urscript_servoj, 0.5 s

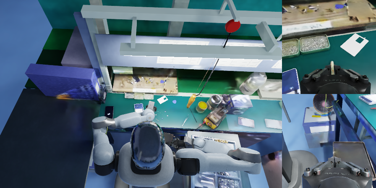R joints -47 7 -42 109 31 16 -22, 225 -190 -38, 16 74 -65, 97 -22 -1, 2. L joints 9 -72 52 -92 -94 20 -65, 556 -81 13, 66 -17 -73, -26 -97 0, 9. Camera -145 28 1368, 52 0 -86, 1 -100 1
servoj([-0.8141, 0.1144, -0.7249, 1.8970, 0.5368, 0.2761, -0.3889]) # right
rq_move(250) # right
servoj([0.1503, -1.2632, 0.9030, -1.6068, -1.6359, 0.3480, -1.1290]) # left
rq_move(233) # left

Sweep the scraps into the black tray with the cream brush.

servoj([-0.8083, 0.1231, -0.7191, 1.8883, 0.5204, 0.2812, -0.3962]) # right
rq_move(255) # right
servoj([0.1535, -1.2621, 0.9074, -1.6052, -1.6305, 0.3434, -1.1277]) # left
rq_move(242) # left
